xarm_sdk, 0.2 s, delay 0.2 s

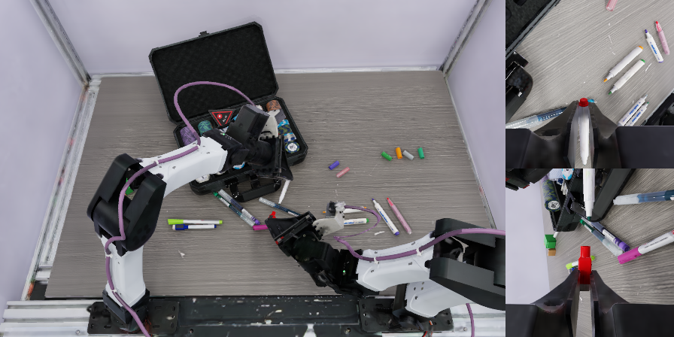R 194 -15 90, 86 39 -34, -15 -44 -88, 11. L 320 -54 97, 23 -67 -70, -31 -74 60, 8. Camera -159 8 951, 50 2 -86, -1 -100 -3
right.set_servo_cartesian([194.5, -15.3, 89.6, -111.1, -18.7, -58.7])
right.set_gripper_position(108)
left.set_servo_cartesian([320.4, -53.9, 97.3, 139.4, -22.0, -4.8])
left.set_gripper_position(82)

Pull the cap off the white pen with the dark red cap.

right.set_servo_cartesian([155.1, -8.2, 83.9, -113.2, -17.0, -54.2])
right.set_gripper_position(0)
left.set_servo_cartesian([348.5, -58.9, 116.7, 137.1, -28.5, -0.9])
left.set_gripper_position(0)
